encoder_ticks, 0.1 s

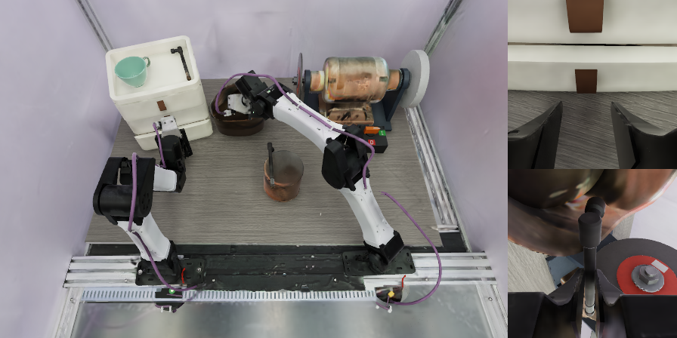R joints 39 136 130 -51 26 -54, 497 -31 141, 65 -4 -75, 75 -6 66, 11. L joints -5 101 32 49 -18 -6, 429 314 54, 92 22 -32, 23 -97 0, 46. Camera -175 30 909, 49 2 -87, -4 -100 -4
2494,3593,3524,1468,2347,1428,11,1992,3199,2414,2608,1842,1983,46

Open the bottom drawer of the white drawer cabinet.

2485,3533,3480,1488,2294,1402,0,2003,3240,2446,2620,1854,1988,46
